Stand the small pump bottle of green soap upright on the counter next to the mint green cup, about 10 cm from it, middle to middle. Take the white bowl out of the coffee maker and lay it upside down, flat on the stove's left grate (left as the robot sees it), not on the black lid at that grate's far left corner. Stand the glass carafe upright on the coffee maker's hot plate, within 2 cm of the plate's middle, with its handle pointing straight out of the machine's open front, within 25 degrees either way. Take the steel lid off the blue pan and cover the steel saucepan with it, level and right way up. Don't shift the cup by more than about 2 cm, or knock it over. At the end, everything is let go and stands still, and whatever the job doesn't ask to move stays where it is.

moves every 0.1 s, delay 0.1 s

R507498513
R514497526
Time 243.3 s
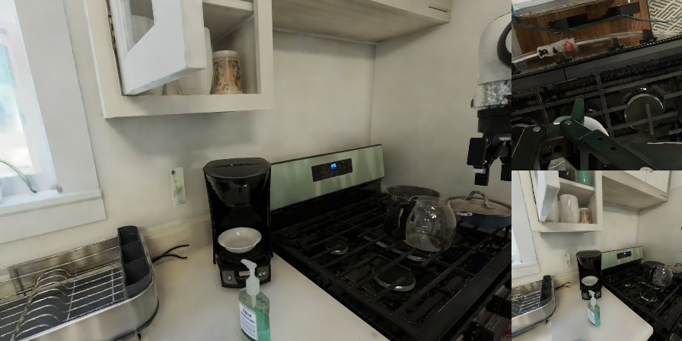C513 R631547383502599489405498468087e673469278

R521495539501500500500
R525493548
R527492552501498500500
R527492552
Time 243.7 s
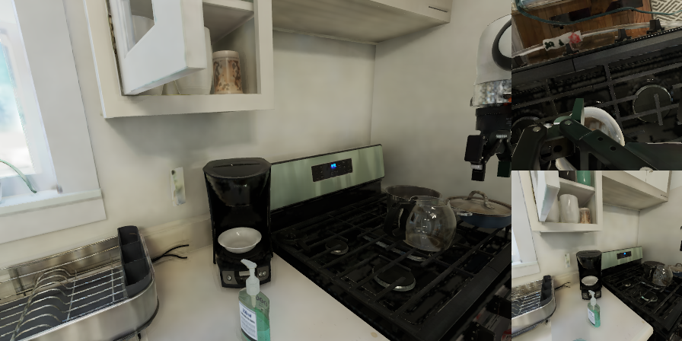C513 R636546391501600491405498469087e672465282

R527492553501498499500
R527492553
R527493552501498498500
R528493553501498498500
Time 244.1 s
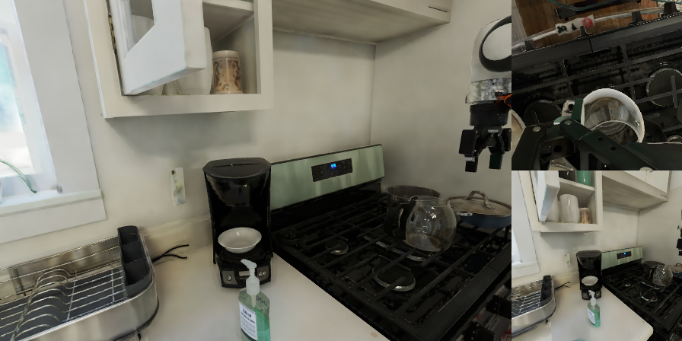C513 R642544403500600492405497469087e668459292

R528493553502498499500
R528492553502498499500
R529492553502498499500
R529492553501497498500
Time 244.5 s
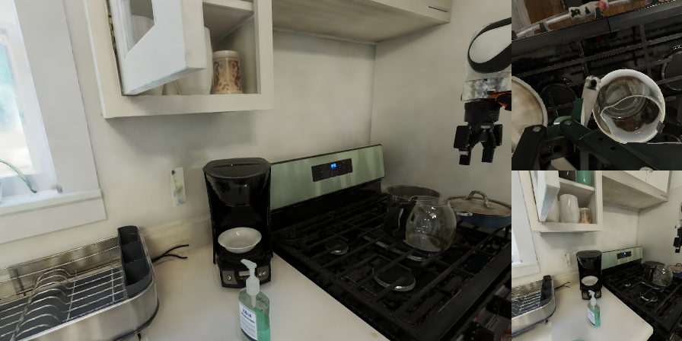C513 R649542417500600493405498468087e666455303

R529492552501497498500
R529493553501498498500
R529493554502498498500
R529493553502498499500
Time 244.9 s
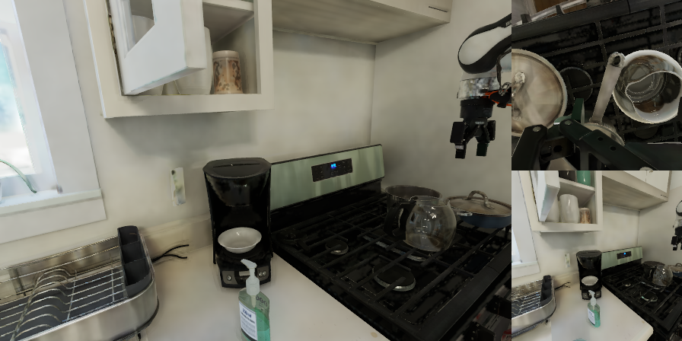C513 R656541429500600494405498468087e663453314

R528492553
R527492553
R525491553502498500500
R524490553
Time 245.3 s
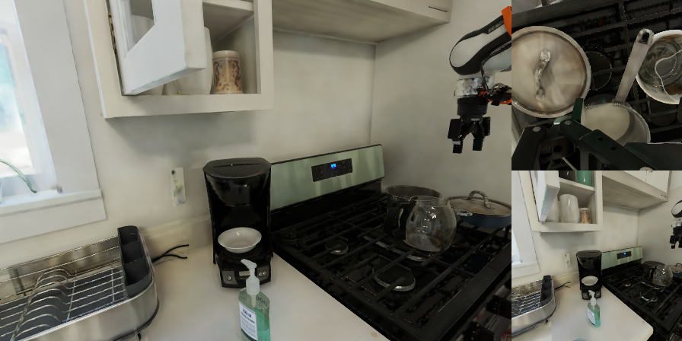C513 R663539442502600496406500467087e660452326

R524489553
R523488550502498501500
R518490539
R516490532
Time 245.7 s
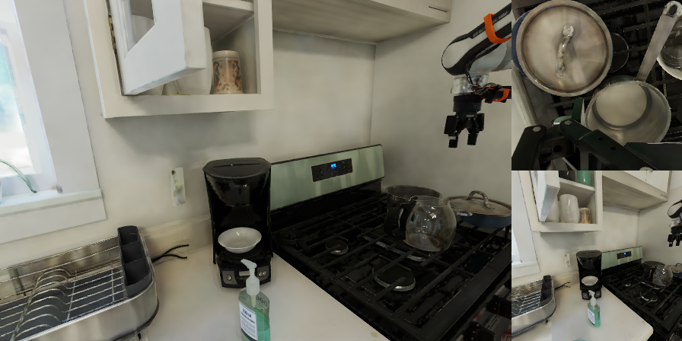C513 R670537455502600498406502467087e657453337

R513489526
R512488523
R511488520
R509489517
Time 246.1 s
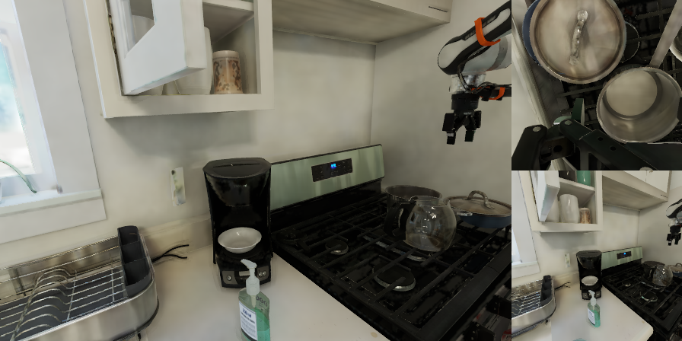C513 R673535463503600499406502467087e656454344

R508491515
R507492513
R506492512500498502500
R506492511
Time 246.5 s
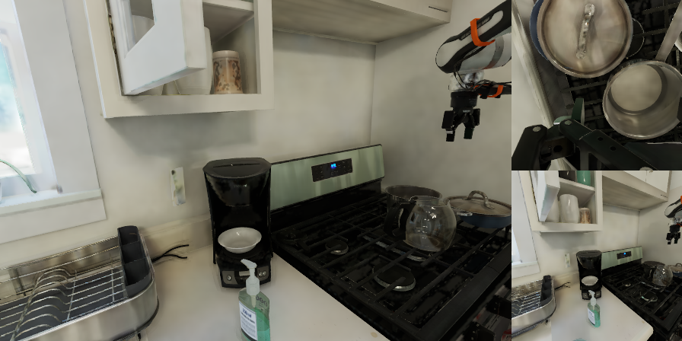C513 R675533466503600499406502466087e655455348

R506492510
R505493507
R503494506
R502495504
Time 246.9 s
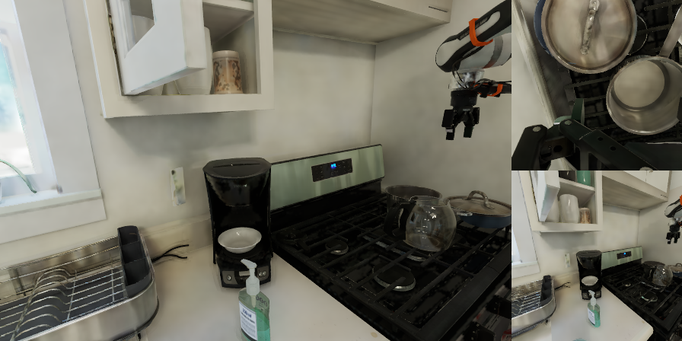C513 R677532468503600500406502466087e655456350

R501496503
R501496502
R501496502
R502496502
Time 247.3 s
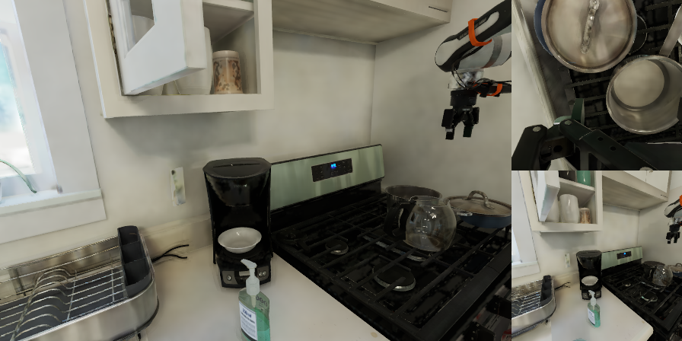C513 R677532469502600500406502466087e655456350

R501497502
hold
hold
hold
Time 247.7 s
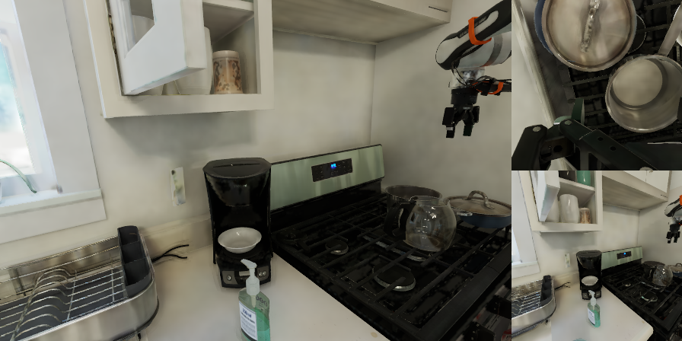C513 R677531469501600499406501465087e655456351

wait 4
R506513495500503500500
R512526491500506500500
R515534488500507500500
R518542488501509500500
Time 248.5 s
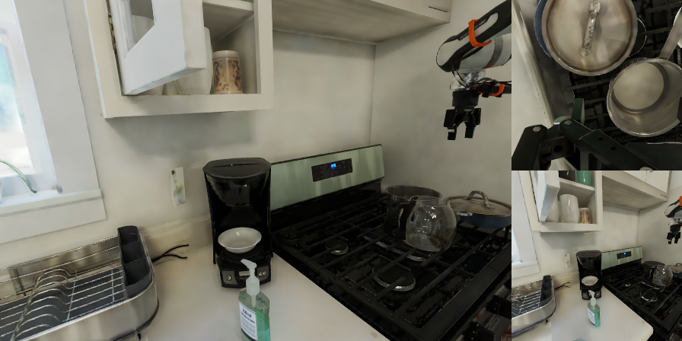C513 R679534468501600498406500466087e655456352

R518545488502511499500
R515542489503511499500
R515543488503511499500
R514541488503511500500
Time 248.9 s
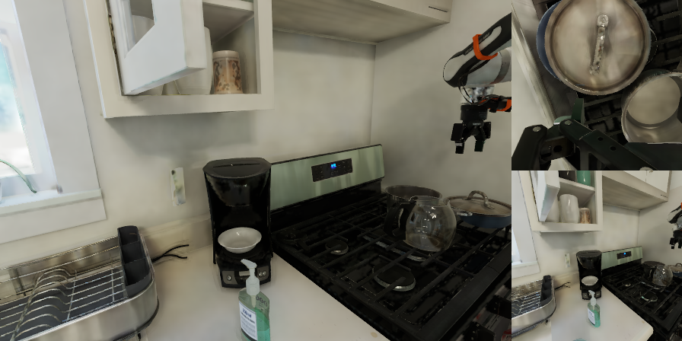C513 R685546464501600496404500473087e656456352

R514539488503511500500
R509528492503509500500
R507524494503508499500
R505521495503507499500
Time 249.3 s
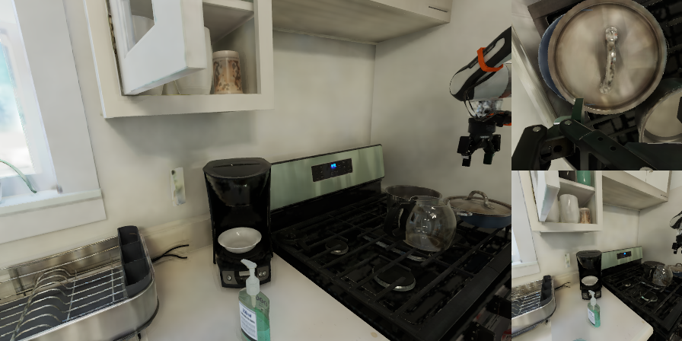C513 R690556461500600496402500481087e657456352

R504520496503507499500
R504519496503506499500
R504517497503506499500
R503515497503506499500
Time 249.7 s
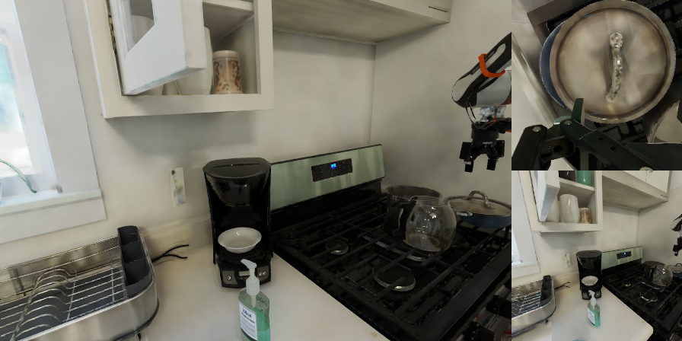C513 R692561459501600496401500484087e657457353

R503514498503505499500
R502513498503505500500
R502513498503505500500
R502511498503505499500
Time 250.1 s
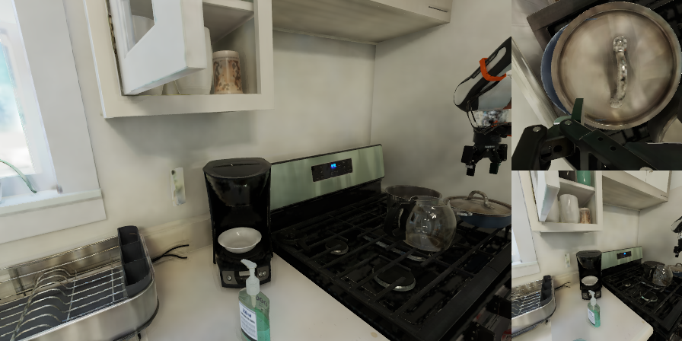C513 R693564458500600496401500487087e657457353

R501509499503504499500
R499506500503503499500
R498505500503503499500
R498504501503503499500
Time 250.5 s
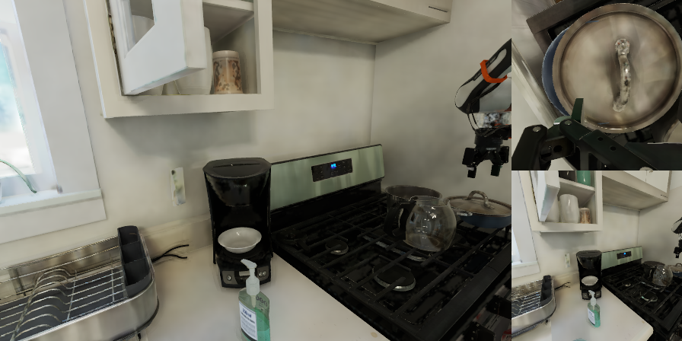C513 R694565458500600497401500488087e657457353

R498504500503503499500
R498503499
R497501499
R497499499
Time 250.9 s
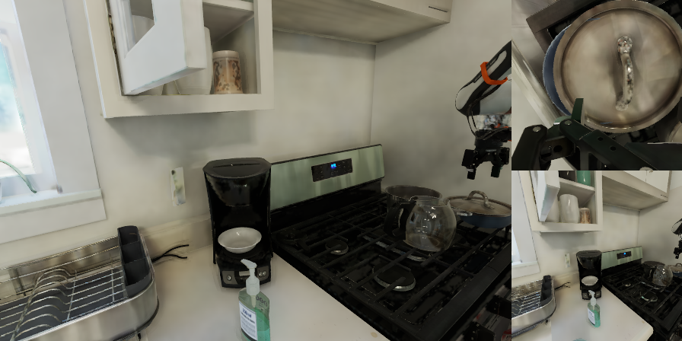C513 R694567458501600499400501490087e657457353

R496497499
R496497499
R497497498
R499498498
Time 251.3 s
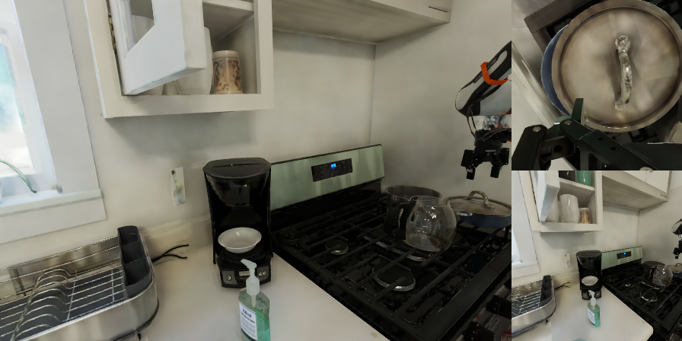C513 R694566458501600499400501491087e657457353

hold
hold
R502501500
R502501500
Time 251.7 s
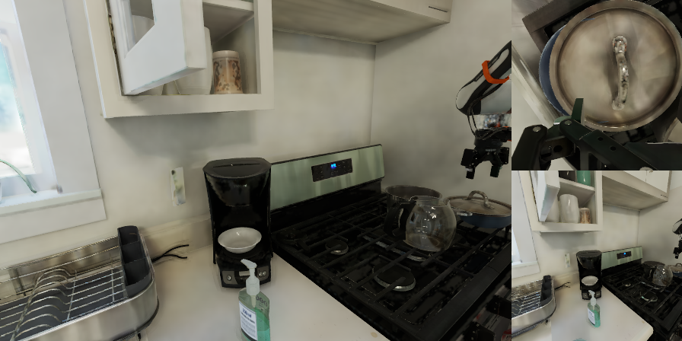C513 R693566458500600500400500491087e657456352

R502501500
R502501500
hold
hold
hold
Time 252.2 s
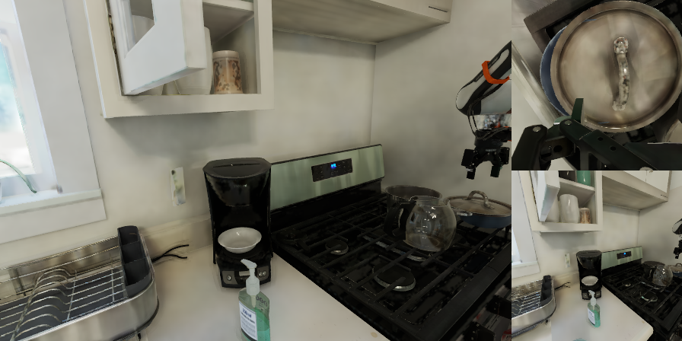C513 R693566458501600500400501490087e657456352

R500516500499500500460
R500531499499499500460
R500538500500499500461
R500539501500499500472
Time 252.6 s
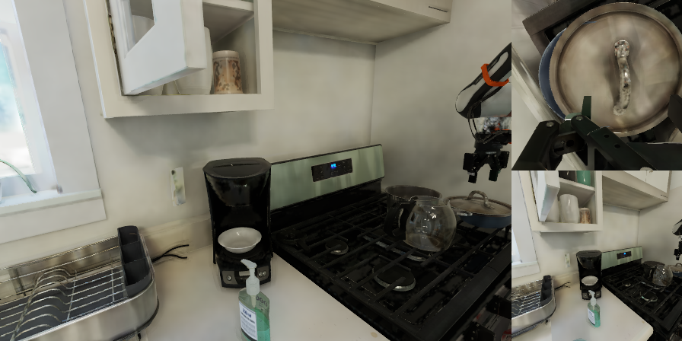C513 R693570457502600499400502490069e657457353

R499534503500499501482
R499525504500499502491
R500519505
R500512505501499503500
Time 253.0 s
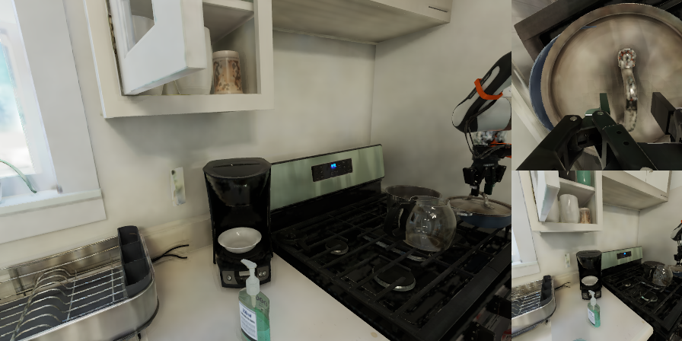C513 R693579456503600498401503490045e656458357

R501507505501499503500
R501504504501498503460
R501503504501498503460
R501503504501498503460
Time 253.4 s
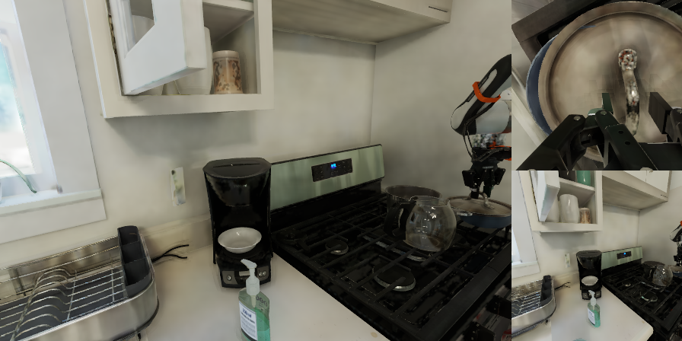C513 R693580456503600498400503491036e656459358

R501503504501498503470
R501503504501499502480
R501502504501499501488
R501502504500499500488
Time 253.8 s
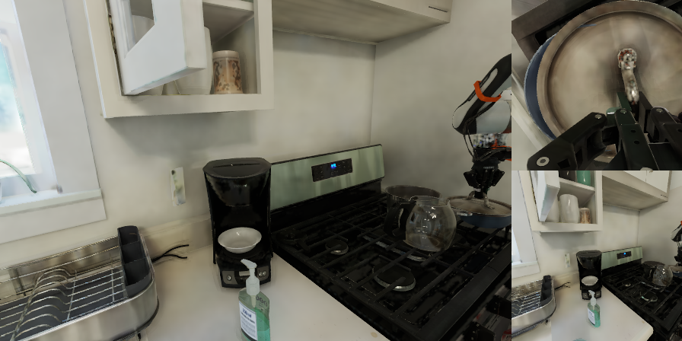C513 R693581457501600499400501490012e656459358

R501503504500499500488
R500503504
R500503503
R501503502
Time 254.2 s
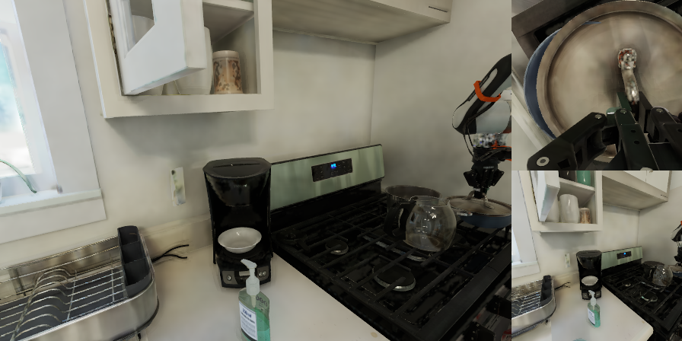C513 R693581457501600499401501489012e656459358

R501502500
R501486499
R501470498
R501453498
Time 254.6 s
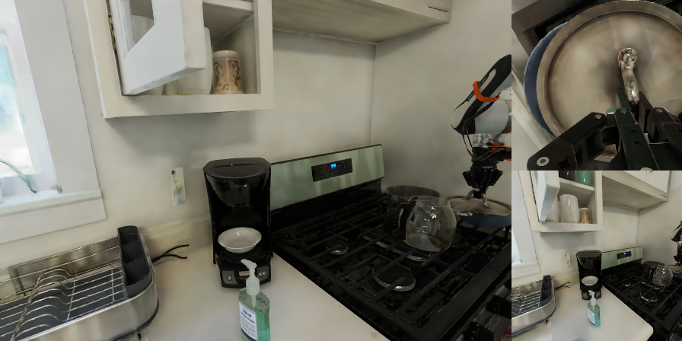C513 R693580458501600499401501489012e656459358

R500439496
R500445493
R501457489
R501471487
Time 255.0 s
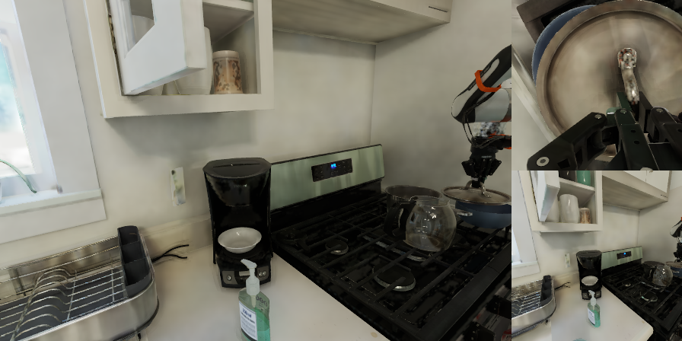C513 R693571461500600500401500487012e657458356

R502481486498503499490
R502485486498503498490
R501486489498503499490
R500489492
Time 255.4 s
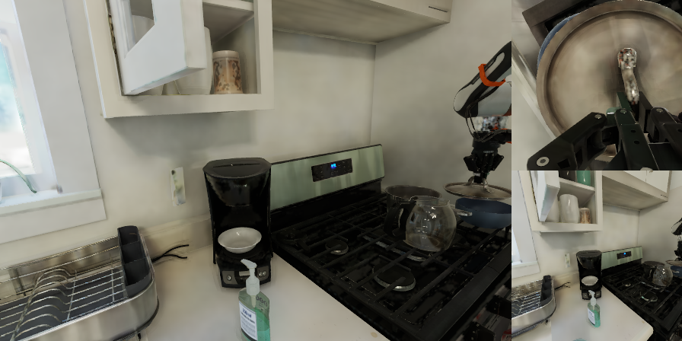C513 R693567459501600499401501488012e657457354

R499493495
R499498497
R498502499
R497504500
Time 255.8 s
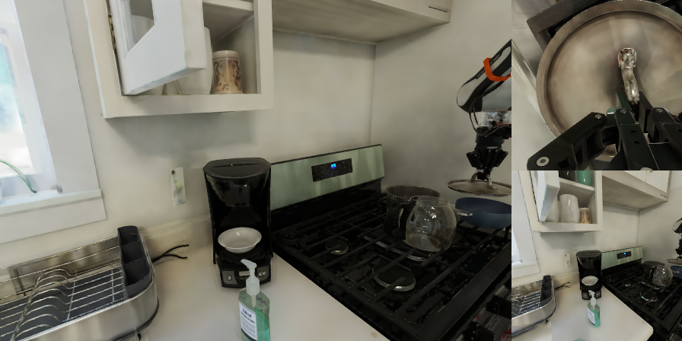C513 R694564458501600499400501490012e658456351

R498503501
R500502502
R501501502
R502501502
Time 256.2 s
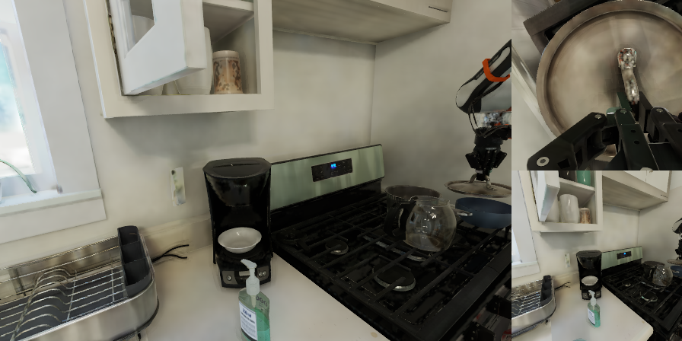C513 R693565457501600498401500490012e657456351

R502501502
R501501502
R501501502
R501501502
R501501502
R501501502
R501501502
R501501502
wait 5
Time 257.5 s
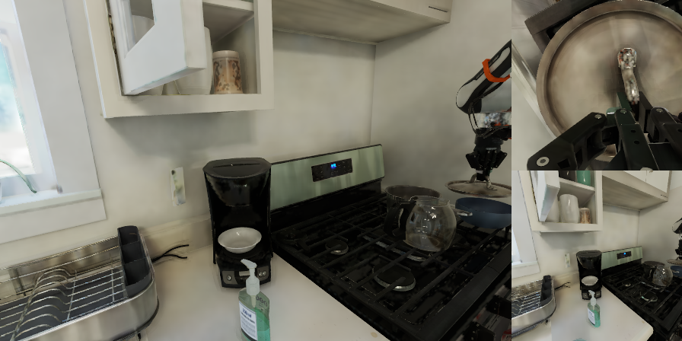C513 R693565457501600499400501490012e657456351

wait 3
R487499507
R473499514
R462499521
R455498526
R454498528
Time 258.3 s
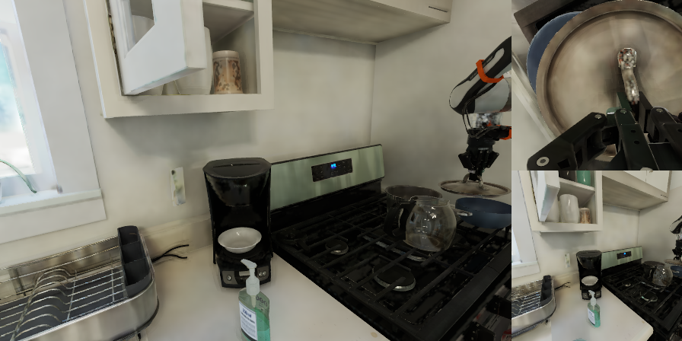C513 R686565460501600499401501489012e656456352

R455499527
R456499526
R456499526
R455499525
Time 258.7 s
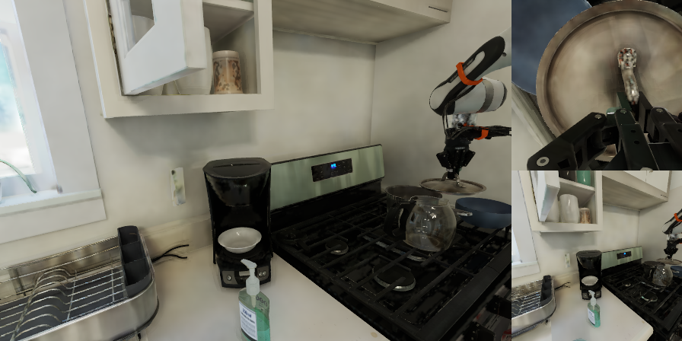C513 R673565468503600500401503488012e653458355

R454499525499502502490
R454499524498502502490
R455499522498502502490
R467499516497502502490
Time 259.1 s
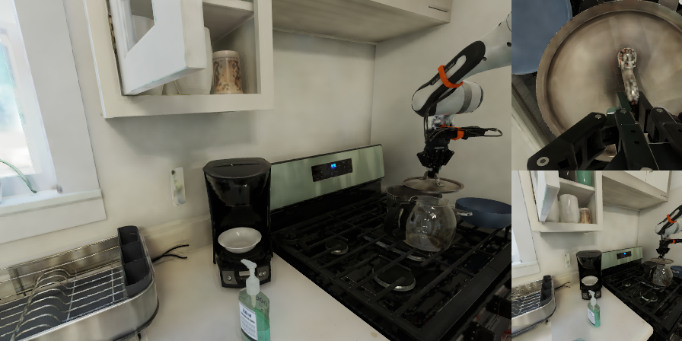C513 R660565475503600502401503487012e649460360

R473505512497503502490
R478510509497503503490
R480512508497503503490
R483511507497502503490
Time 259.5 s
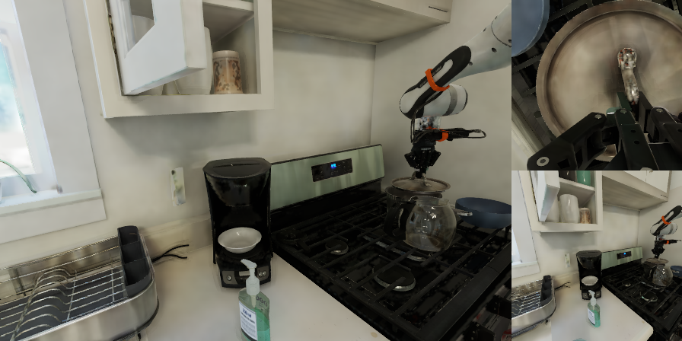C513 R653566479503600502401503487012e647462363

R487511505497502502490
R490510504498502502490
R492510502498503502490
R493509502499503503490
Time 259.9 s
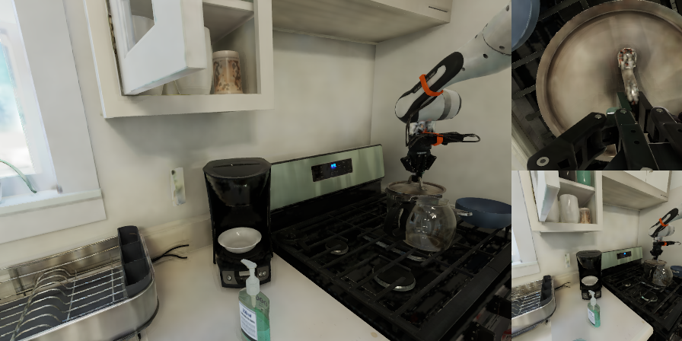C513 R651570480503600500401503487012e645463366

R493509503499503503490
R493509503500502503490
R494509503500502503490
R494506502500502503490
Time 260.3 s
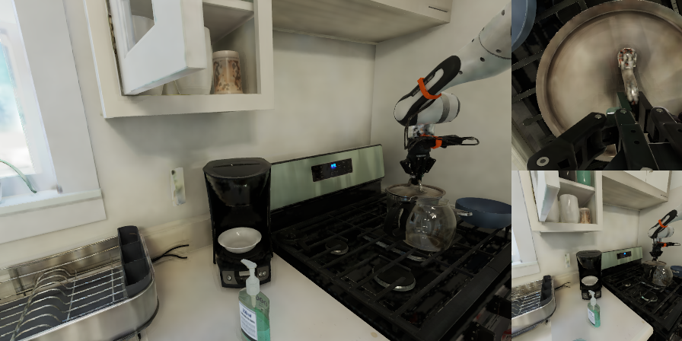C513 R651573480503600499401503488012e645464367

R494504501500502503490
R494502501500502503490
R494501501500502503490
R494501501500502503490
R494501501500502503490
